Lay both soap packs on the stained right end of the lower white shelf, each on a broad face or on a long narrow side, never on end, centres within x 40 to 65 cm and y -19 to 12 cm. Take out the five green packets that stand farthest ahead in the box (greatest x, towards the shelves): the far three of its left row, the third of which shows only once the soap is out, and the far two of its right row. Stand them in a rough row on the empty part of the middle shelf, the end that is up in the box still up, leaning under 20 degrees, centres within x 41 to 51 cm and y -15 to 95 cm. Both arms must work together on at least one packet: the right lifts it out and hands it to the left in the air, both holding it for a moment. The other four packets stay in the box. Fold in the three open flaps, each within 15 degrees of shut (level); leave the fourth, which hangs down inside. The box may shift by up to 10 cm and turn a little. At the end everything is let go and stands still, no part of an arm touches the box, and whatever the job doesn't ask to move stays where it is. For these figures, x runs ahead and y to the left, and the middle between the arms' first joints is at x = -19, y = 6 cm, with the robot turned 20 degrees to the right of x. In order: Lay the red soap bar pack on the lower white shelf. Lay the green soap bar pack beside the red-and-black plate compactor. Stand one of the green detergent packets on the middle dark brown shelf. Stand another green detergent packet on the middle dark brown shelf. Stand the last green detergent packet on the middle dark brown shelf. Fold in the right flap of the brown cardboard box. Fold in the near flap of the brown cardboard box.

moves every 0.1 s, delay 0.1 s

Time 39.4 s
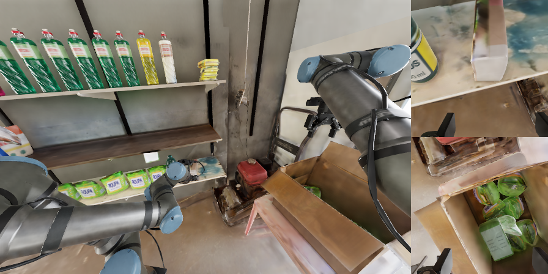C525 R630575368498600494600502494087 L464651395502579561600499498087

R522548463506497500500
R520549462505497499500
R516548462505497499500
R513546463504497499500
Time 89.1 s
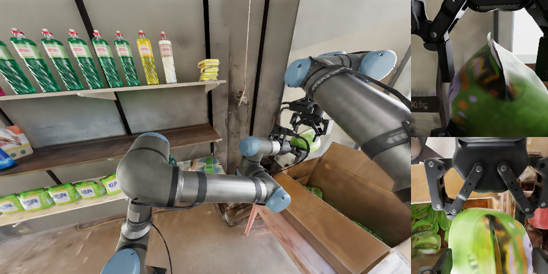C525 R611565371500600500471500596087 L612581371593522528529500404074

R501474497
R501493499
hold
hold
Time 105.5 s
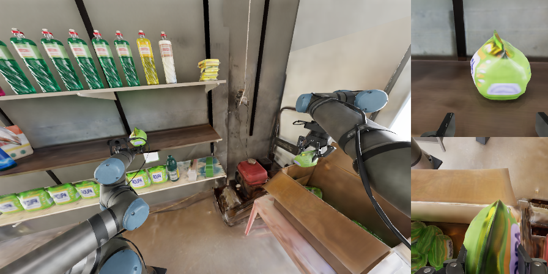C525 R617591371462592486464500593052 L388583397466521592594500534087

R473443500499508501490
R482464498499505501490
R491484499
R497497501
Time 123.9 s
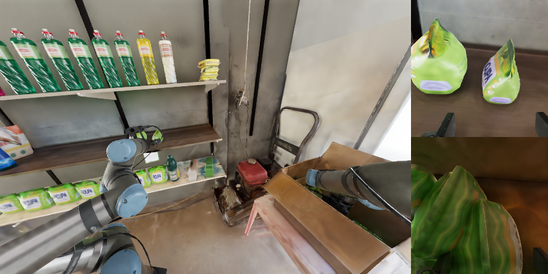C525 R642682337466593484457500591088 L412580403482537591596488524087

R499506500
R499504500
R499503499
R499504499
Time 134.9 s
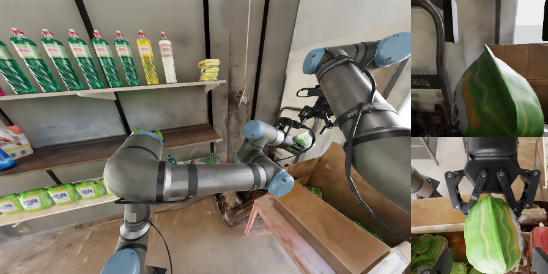C525 R615561372463592488471500596087 L611581372586543526529500404057

R501498500
hold
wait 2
L490499512500496500490
L460498543499487501490
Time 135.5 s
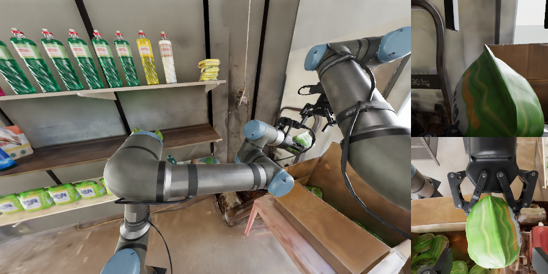C525 R616560372463592488471500596087 L610581372586543527530500405057

L415496584497473502490
L364494616496461503490
L398495581497471502490
L371496582498466502490
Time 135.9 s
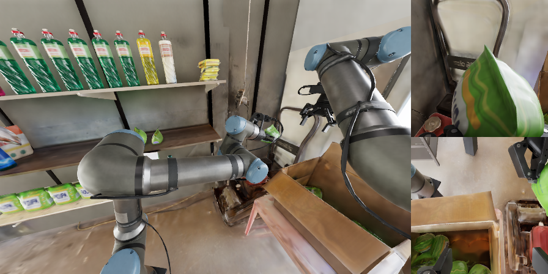C525 R616560372463592488471500596087 L572579406569547556564498423057

L335498581498459501490
L349498572499463501490
L340498552501463500490
L324500536502460501490
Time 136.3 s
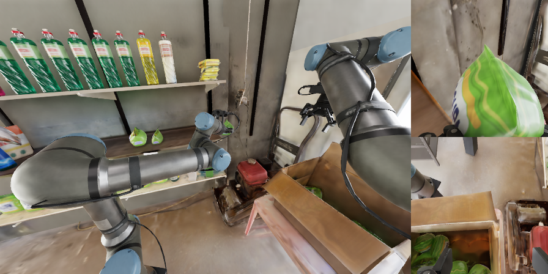C525 R616560372463592488471500596087 L527579427541548577589498454057

L340500531502464501490
L357498510503468500490
L365501497503469500490
L379501496503473500490
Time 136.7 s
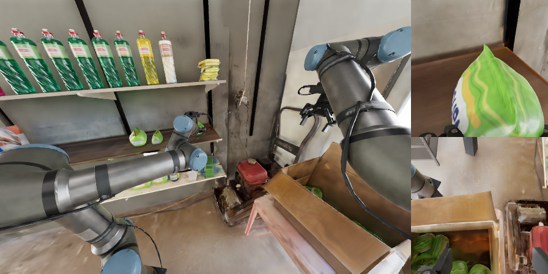C525 R616560372463592488471500596087 L464579436499545589600500502056

L415500490503481501490
L448501492502489501490
L455501493501490501490
L489500498
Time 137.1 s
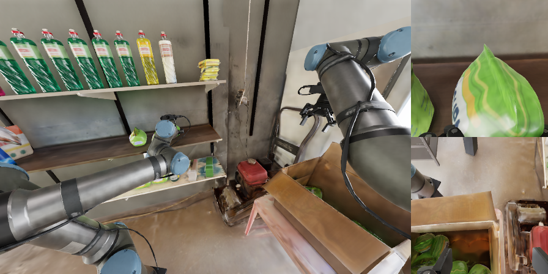C525 R616560372463592488471500596087 L439579433482542589598500520056

hold
hold
hold
L500508500
L500523500
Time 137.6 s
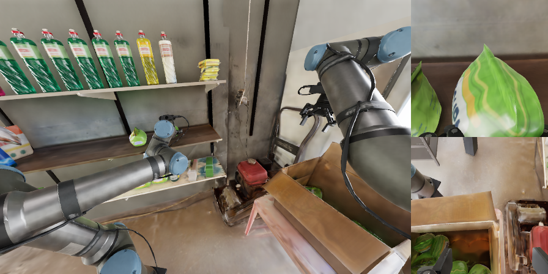C525 R616560372463592488471500596087 L439579433481543588598500520056

L500531500
L500522500
L500507500
hold
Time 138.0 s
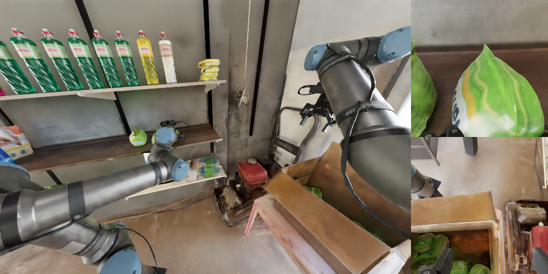C525 R616560372463592488471500596087 L439587433481543588598500520056

hold
hold
L500501500500499500531
L500501500500499500531
L500501500500500500531
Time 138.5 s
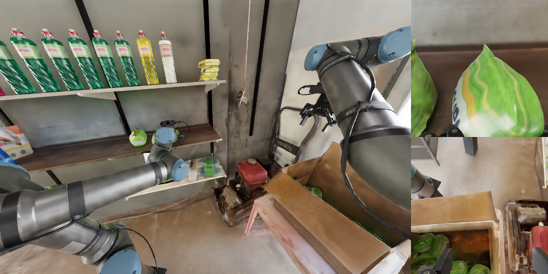C525 R616560372463592488471500596087 L439587433481543588598500521063

L501501500500501500524
L501501500500500500511
hold
hold
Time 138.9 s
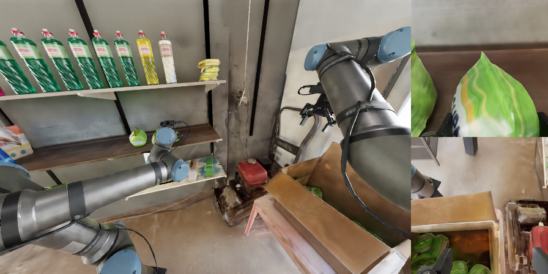C525 R616560372463592488471500596087 L439587433481543588598500521087

hold
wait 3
L502497494
L505490480
L507481461
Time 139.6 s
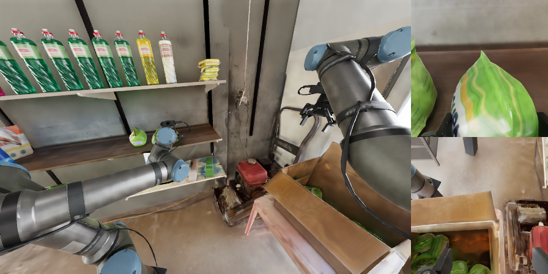C525 R616560372463592488471500596087 L440586431481543588598500521087

L505476449501501500500
L501476446502501500500
L497481454503501500500
L496487469
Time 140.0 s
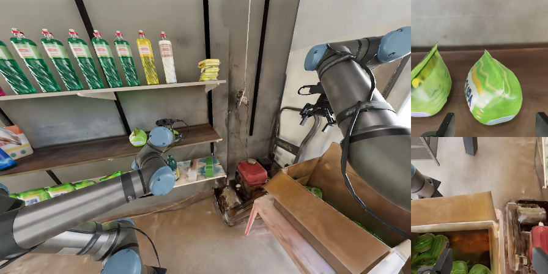C525 R616560372463592488471500596087 L441578412482541589598500520087

L498495486
L499499497
hold
hold
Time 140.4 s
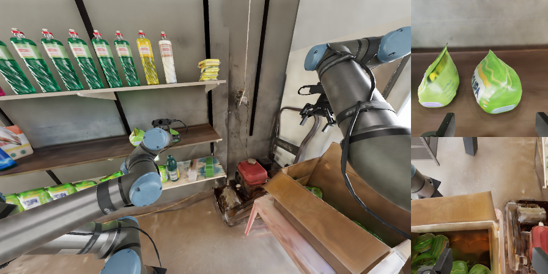C525 R616560372463592488471500596087 L440576409482540590598500520087

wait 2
R501501499501499500500
R503504499501497499500
R506509498502493499500
R510514498503489498500
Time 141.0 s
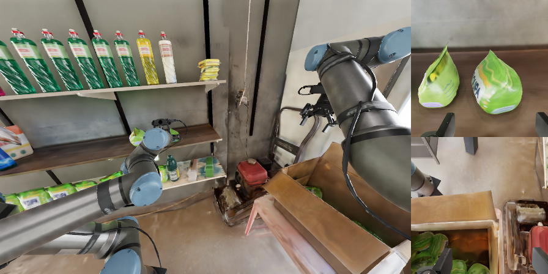C525 R617561372465593488467499594087 L440576409482540590598500520087

R513519497504485498500
R516523496504482497500
R519527494504479497500
R520530493505477497500
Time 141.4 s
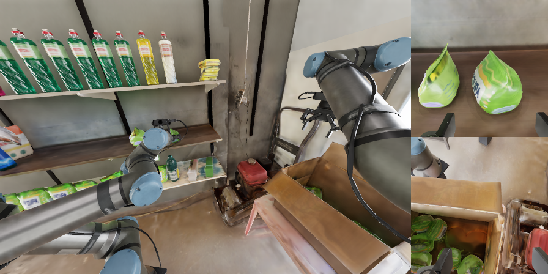C525 R622569371470594486448496585087 L440576409482540590598500520087

R522533491505475497500
R523536489504473497500
R524538487503471496500
R524539485503470496500
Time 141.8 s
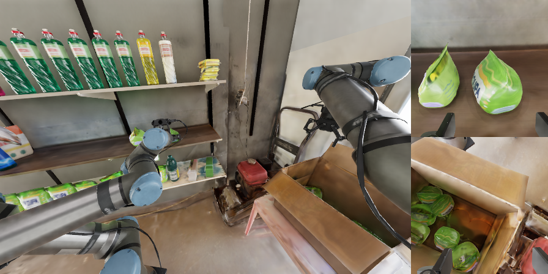C525 R630582367479596483422494563087 L440576409482540590598500520087

R524540484503469497500
R524540482502469497500
R523541481500469497500
R522539479499470497500
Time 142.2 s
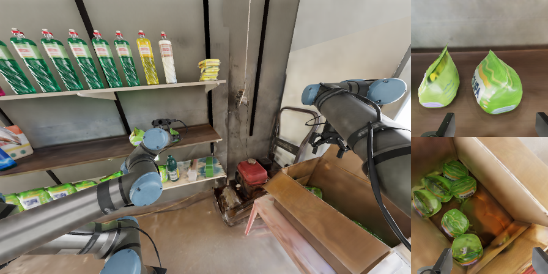C525 R638596361491598480404497528087 L440576409482540590598500520087

R521538479499471498500
R520536478498473498500
R518534479498474498500
R516532480497477499500
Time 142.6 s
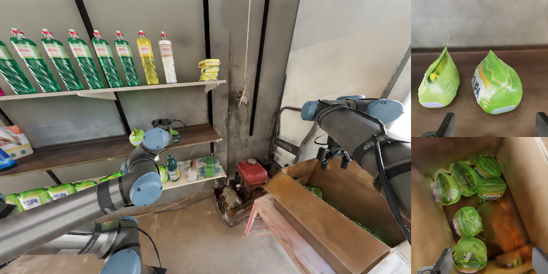C525 R645609354501597476400500493087 L440576409482540590598500520087

R513528481497479499500
R511524483497483499500
R509519486498485499500
R507514490498489500500
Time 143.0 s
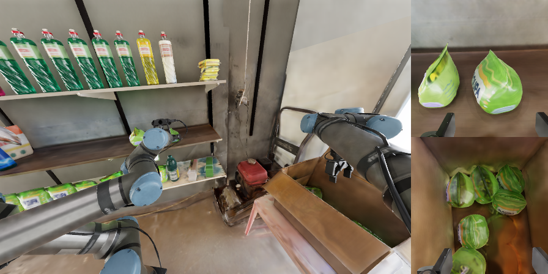C525 R650618348508596475405500470087 L440576409482540590598500520087

R504509493499493500500
R502504496
R501502498
hold
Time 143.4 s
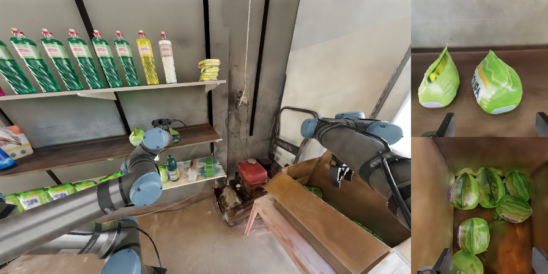C525 R651620346510596474407500464087 L440576409482540590598500520087

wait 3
R502511504
R506538511
R511574517499501500500
R512600516498501500500
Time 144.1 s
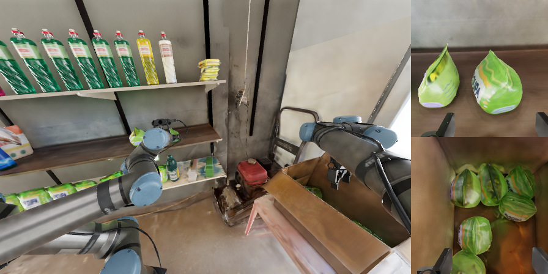C525 R653632349510596474407500464087 L440576409482540590598500520087

R510607508
R506594500
R503563496499500499500
R501529497
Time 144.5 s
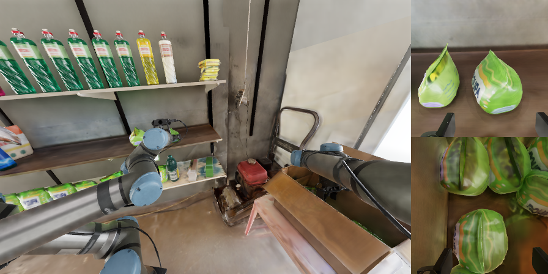C525 R655666351510596473406500465087 L440576409482540590598500520087

R500507499
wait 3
R500506500
R501512500
R501517500
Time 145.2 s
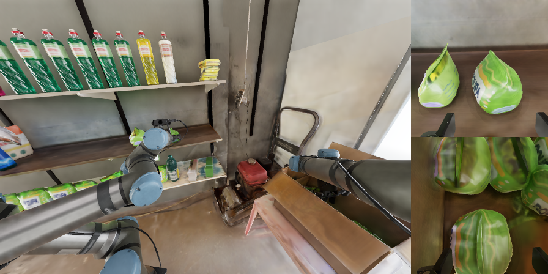C525 R656669351511595472406500465087 L440576409482540590598500520087

R501512500
R501512499
R502513499
R502517499
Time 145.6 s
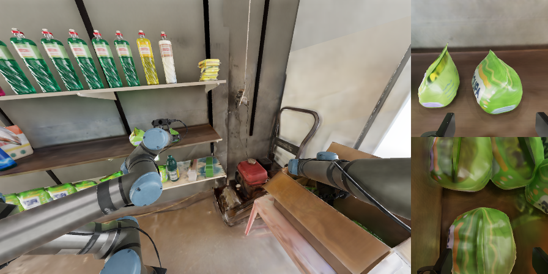C525 R656674350511595472406500465087 L440576409482540590598500520087

R502512499
R501512499500499501500
R501513499
R500517499
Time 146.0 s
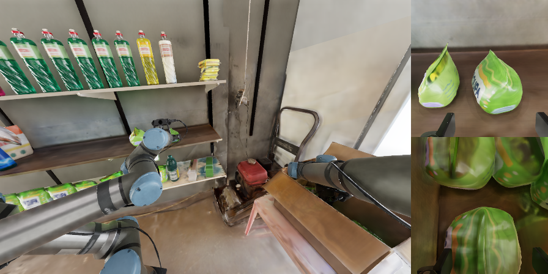C525 R656679350510596472407500464087 L440576409482540590598500520087

R495510497498500504500
R488504494497500507500
R484499493496500510500
R484499494496500510500
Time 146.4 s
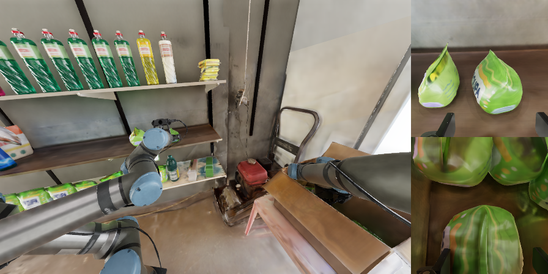C525 R653681349504595470407493464087 L440576409482540590598500520087

R490499496497500507500
R490499496497500506500
R490499496498500506500
R489499495497500506500
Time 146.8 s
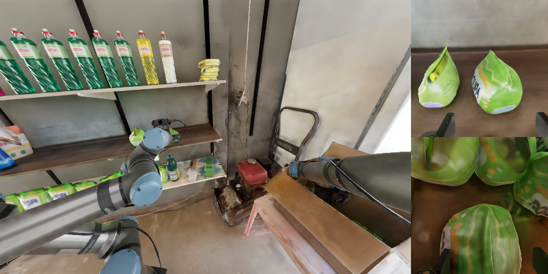C525 R649680348496594467408483465087 L440576409482540590598500520087

R491500496498500507500
R491500496497500507500
R493500497498500507500
R498501498498500503500
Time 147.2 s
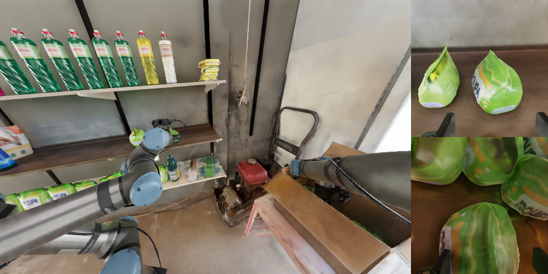C525 R647680347489593464410475465087 L440576409482540590598500520087

R503503500
R505504501
R505503501
R503504501
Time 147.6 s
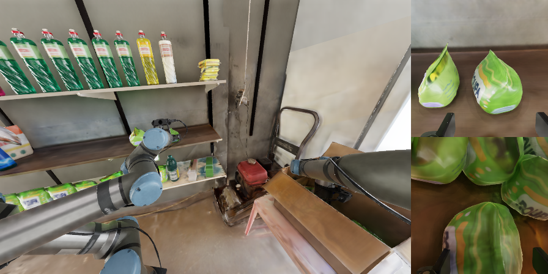C525 R648681347488592464410474465087 L440576409482540590598500520087

R501505500
R500505500
R500505499
R500505499
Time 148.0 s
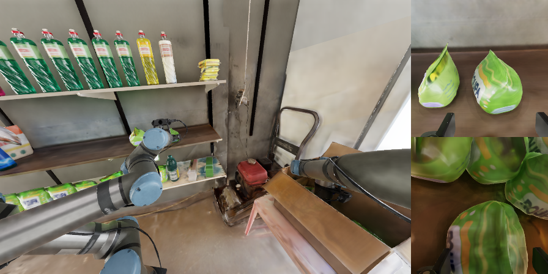C525 R648682347488592463410474465087 L440576409482540590598500520087

R500505500
R500503500
R500503500
R500503500
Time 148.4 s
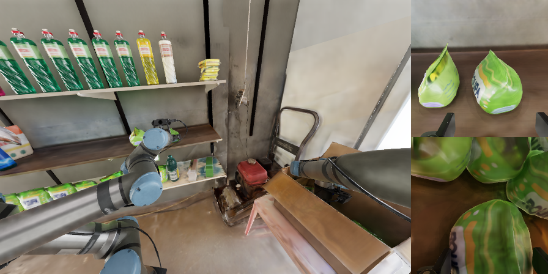C525 R648683347488592463410474465087 L440576409482540590598500520087

R500504500
R500503500
R500503500
R500503500
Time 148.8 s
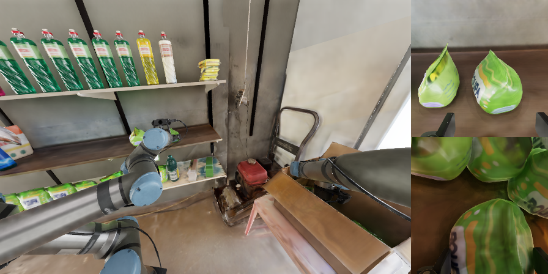C525 R648684347488592463410474465087 L440576409482540590598500520087

R500504500
R500503500
R500503500
R500503500
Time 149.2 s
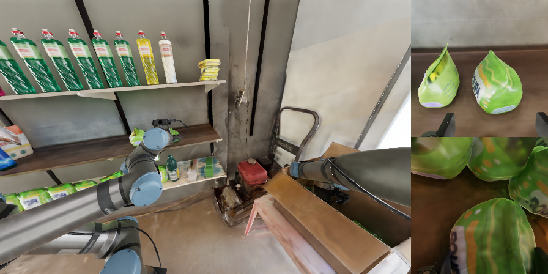C525 R648685347488592463410474465087 L440576409482540590598500520087

R500502500
hold
hold
hold
R500499500500500500460
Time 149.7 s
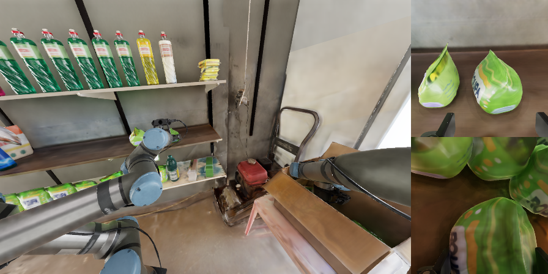C525 R648685347488592463410474465087 L440576409482540590598500520087

R500497500500500500460
R500497500500500500460
R501498500500500500460
R501498500500500500460
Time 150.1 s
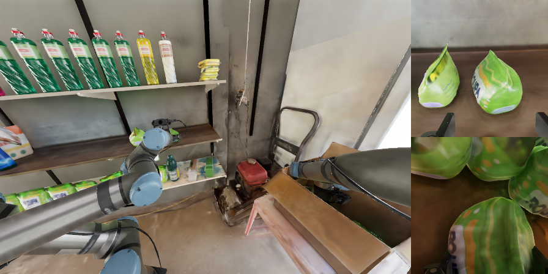C525 R648685347488592463410474465079 L440576409482540590598500520087

R501498500500500500460
R500499500500500500460
hold
R500490502
R500465505
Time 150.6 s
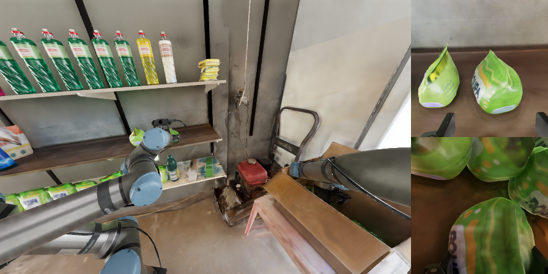C525 R648684347488592463410474465078 L440576409482540590598500520087

R498433506
R495408503500500500460
R491400496500500500460
R489409490500500500460
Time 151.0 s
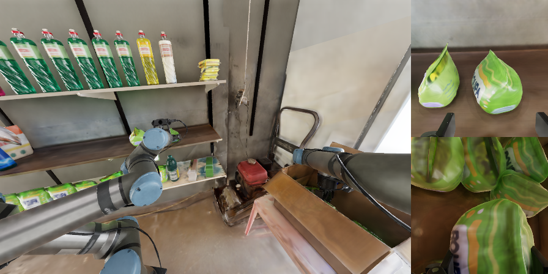C525 R647656348488592463410474466077 L440576409482540590598500520087

R490437490
R495471494
R498493499
hold
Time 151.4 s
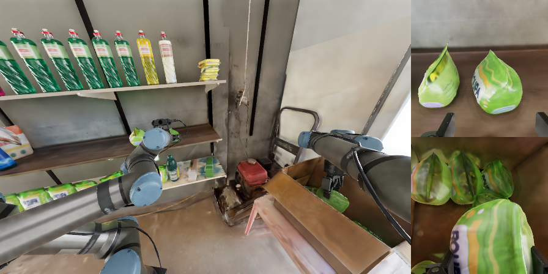C525 R645640345488592463410474465077 L440576409482540590598500520087

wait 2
R499499501501501500490
R498496503501503499490
R497492506502507498490
R495488509502510497490
R492484512502513497490
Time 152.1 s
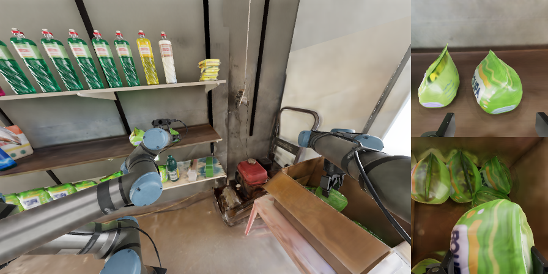C525 R644638347487593466407476472077 L440576409482540590598500520087

R490480514503516497490
R488477516503519497490
R486474518504522496490
R484471519503524497490
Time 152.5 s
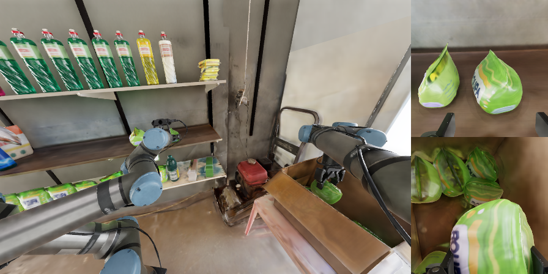C525 R640630353484595472402481492077 L440576409482540590598500520087

R483467519504526497490
R482465519503527498490
R481463519503528498490
R480462519503528499490
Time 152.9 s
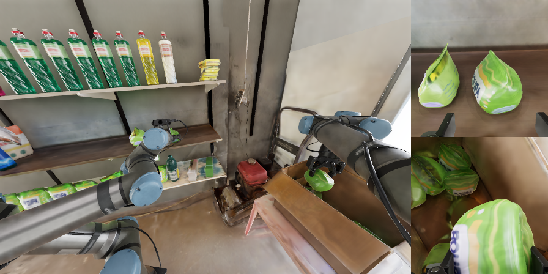C525 R633618360479596483404484525077 L440576409482540590598500520087

R479460518503528500490
R478460516503528501490
R478459515502529503490
R478459513502528503490
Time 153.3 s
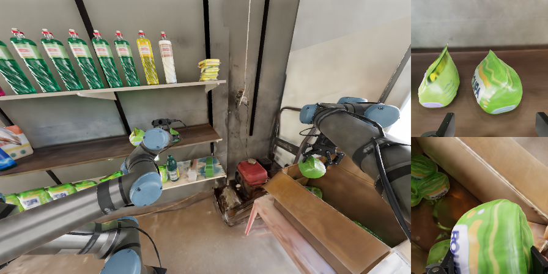C525 R626604366474597494419482556077 L440576409482540590598500520087

R478460512501527504490
R478461509501525504490
R479463507500524505490
R480465506500522505490
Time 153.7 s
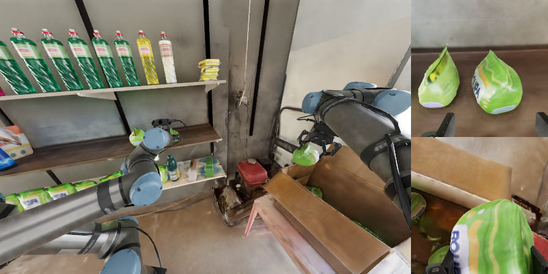C525 R618590370469595505443478579077 L440576409482540590598500520087

R482468505500520505490
R484472503500517505490
R487476502500514504490
R489480501500511504490
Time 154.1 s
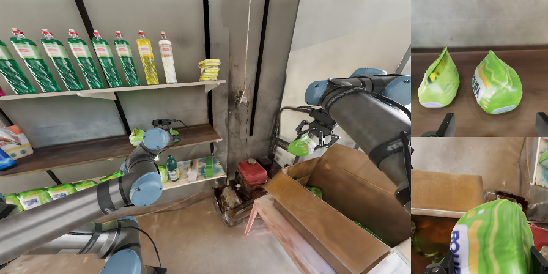C525 R612579371466593512464475590077 L440576409482540590598500520087

R492485501500509503490
R495491500500505502490
R498496500
hold
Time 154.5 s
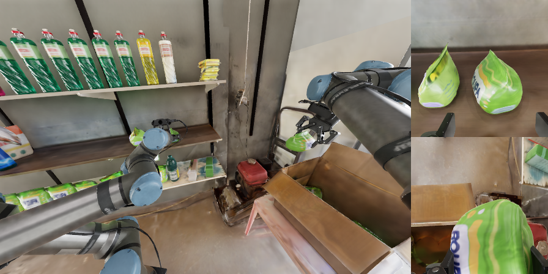C525 R610575372464592515471474592077 L440576409482540590598500520087

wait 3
L508500501500502501500
L529499503498508501500
L561498505496516502500
L594496505493524503500
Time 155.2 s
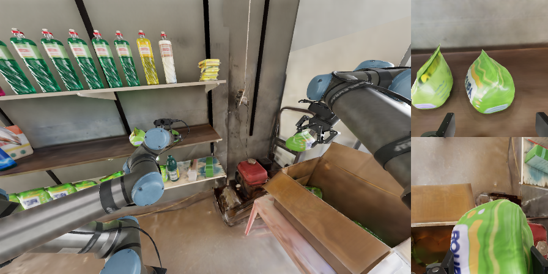C525 R610575372464592515471474592077 L449576410489542590599501512087

L623495500493531504500
L646493491494538505500
L662492477497543505500
L607495481499529504500
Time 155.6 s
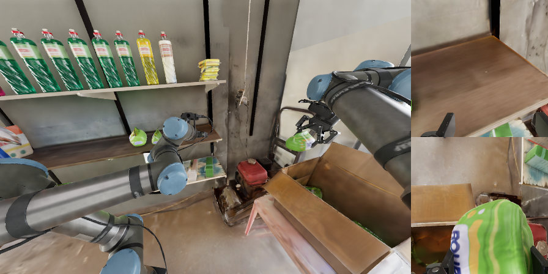C525 R610575372464592515471474592076 L498574408525549584594506468087

L610495471500530503500
L623494458502535503500
L610494461502531502500
L602495454505530502500
